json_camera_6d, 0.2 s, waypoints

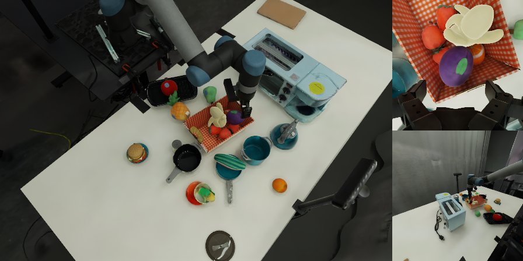R 189 -96 1071, -1 46 89, -19 -87 45, 82. Camera 1066, 0 -45 -89
{"arm": {"position": [0.189, -0.096, 1.071], "rotation": [-0.983, 0.163, -0.090, -0.186, -0.875, 0.447], "gripper": 0.082}}

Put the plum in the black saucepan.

{"arm": {"position": [0.178, -0.081, 1.099], "rotation": [-0.983, 0.161, -0.083, -0.182, -0.878, 0.443], "gripper": 0.082}}
